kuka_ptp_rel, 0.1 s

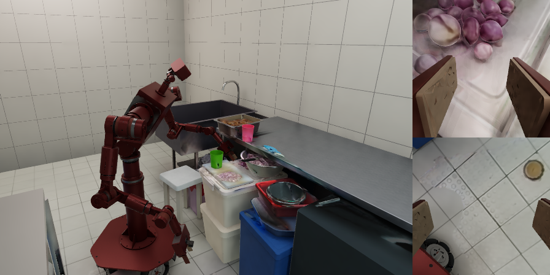R joints 118 -76 -86 -77 19 53 -9, 430 -398 -139, 33 2 -94, 0 -100 -3, 74. L joints 44 67 -71 -83 -37 42 17, 647 436 43, 67 -31 -67, -43 -90 -1, 34. Base. Head 32 58. Camera 644 -1482 908, -10 93 -34, 99 11 0

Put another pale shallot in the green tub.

L: PTP_REL {A1 -1.53, A2 0.96, A3 0.68, A4 2.40, A5 0.27, A6 -0.24, A7 -0.02}
L: GRIP(33.1)
